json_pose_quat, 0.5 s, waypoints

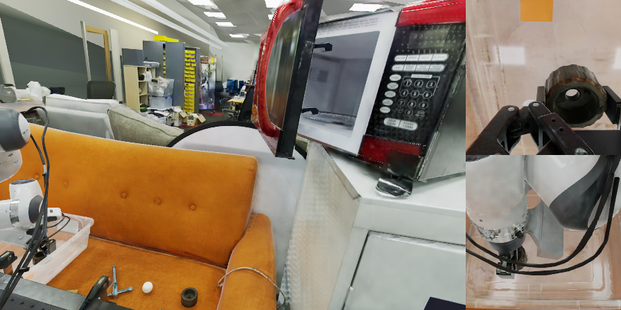R 456 412 27, 0 0 -100, -2 100 0, 60. Camera -123 -446 790, 93 17 -33, 20 -98 8
{"arm": {"position": [0.456, 0.412, 0.027], "rotation": [0.002, 0.009, -1.000, 0.001], "gripper": 0.060}}

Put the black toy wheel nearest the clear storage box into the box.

{"arm": {"position": [0.457, 0.412, 0.027], "rotation": [0.001, 0.008, -1.000, 0.002], "gripper": 0.087}}
